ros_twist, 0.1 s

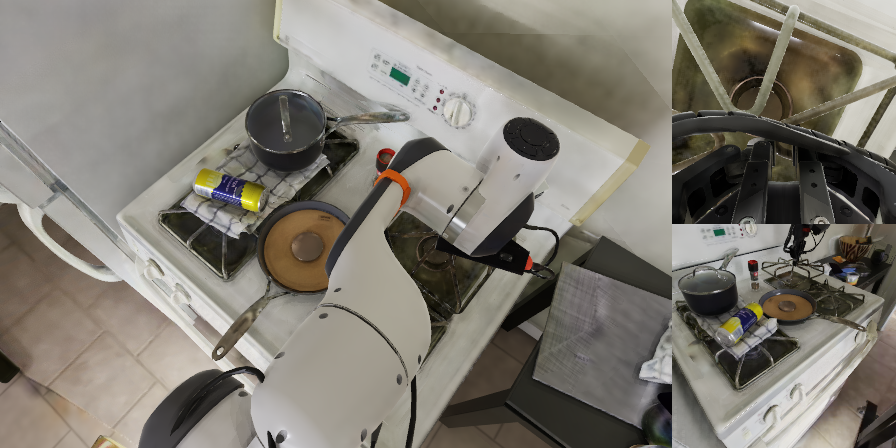R 754 -169 78, 9 1 -100, 15 -99 1, 15. Camera 328 -118 827, 40 21 -89, 47 -88 1

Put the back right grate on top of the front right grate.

twist: {linear: {x: -0.002, y: 0.001, z: -0.006}, angular: {x: 0.00, y: 0.00, z: 0.00}}
gripper: {position: 0.000}
